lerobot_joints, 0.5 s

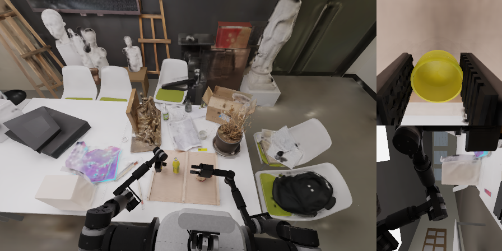R joints -76 92 75 -66 98 76 -12, 481 41 252, 1 100 7, 0 7 -100, 80. L joints -115 -85 131 -77 -20 93 52, 564 306 57, 1 0 -100, -100 0 -1, 30. Camera -55 58 1410, 63 3 -78, 8 -100 3
{"right_j1.pos": -76.0, "right_j2.pos": 92.3, "right_j3.pos": 74.9, "right_j4.pos": -65.9, "right_j5.pos": 98.0, "right_j6.pos": 75.6, "right_j7.pos": -11.6, "right_grip.pos": 100, "left_j1.pos": -115.4, "left_j2.pos": -84.8, "left_j3.pos": 130.9, "left_j4.pos": -77.1, "left_j5.pos": -19.9, "left_j6.pos": 93.5, "left_j7.pos": 51.6, "left_grip.pos": 37}

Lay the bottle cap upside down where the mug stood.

{"right_j1.pos": -76.0, "right_j2.pos": 92.3, "right_j3.pos": 74.9, "right_j4.pos": -65.9, "right_j5.pos": 98.0, "right_j6.pos": 75.6, "right_j7.pos": -11.6, "right_grip.pos": 100, "left_j1.pos": -114.2, "left_j2.pos": -86.3, "left_j3.pos": 130.5, "left_j4.pos": -72.4, "left_j5.pos": -17.8, "left_j6.pos": 89.5, "left_j7.pos": 53.3, "left_grip.pos": 62}
